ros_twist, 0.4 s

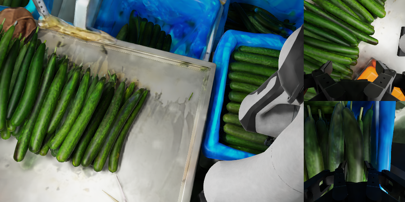R 184 -452 312, -18 5 -98, -87 45 19, 33. L 331 285 632, -1 1 -100, -100 -1 1, 85. Camera -29 -37 1440, 33 -7 -94, -21 -98 0

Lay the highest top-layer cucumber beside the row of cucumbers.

right_twist: {linear: {x: 0.116, y: 0.050, z: 0.138}, angular: {x: 0.06, y: 0.07, z: 0.48}}
right_gripper: {position: 0.000}
left_twist: {linear: {x: 0.000, y: 0.000, z: 0.000}, angular: {x: 0.00, y: 0.00, z: 0.00}}
left_gripper: {position: 0.085}
